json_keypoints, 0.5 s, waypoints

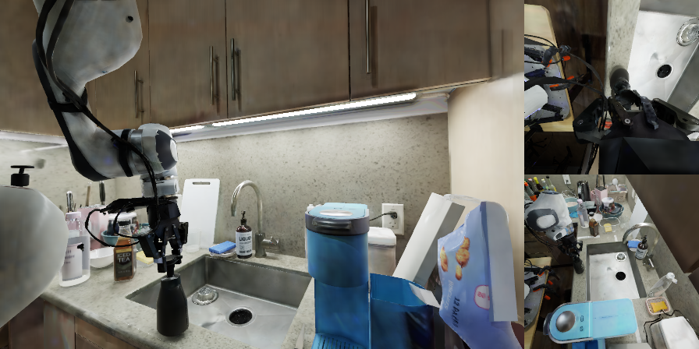R 397 120 164, 0 -13 -99, 100 4 -1, 44. Camera 7 -300 388, 92 39 -1, 39 -92 -2
{"arm": {"points": [397.1, 135.2, 283.0, 364.6, 118.5, 164.2, 429.1, 121.2, 163.8]}}

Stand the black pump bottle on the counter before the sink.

{"arm": {"points": [395.6, 133.5, 276.0, 383.2, 121.6, 156.6, 407.5, 122.6, 156.5]}}
